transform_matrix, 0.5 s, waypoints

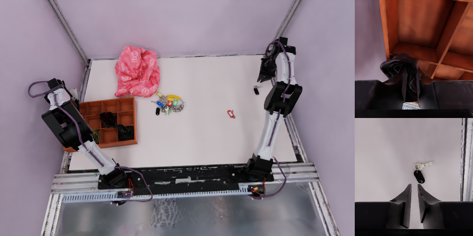R 500 -442 79, 32 1 -95, -27 -96 -10, 15. L 300 545 55, 14 21 -97, 24 -96 -18, 18. Camera -177 47 947, 47 -2 -89, -5 -100 0
right matrix: 0.908 -0.274 0.316 0.500 -0.292 -0.956 0.008 -0.442 0.300 -0.100 -0.949 0.079; gripper: 0.015
left matrix: 0.961 0.236 0.142 0.300 0.203 -0.956 0.214 0.545 0.186 -0.177 -0.967 0.055; gripper: 0.018

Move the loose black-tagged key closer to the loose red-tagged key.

right matrix: 0.899 -0.311 0.308 0.508 -0.343 -0.937 0.057 -0.449 0.271 -0.157 -0.950 0.060
left gripper: 0.000
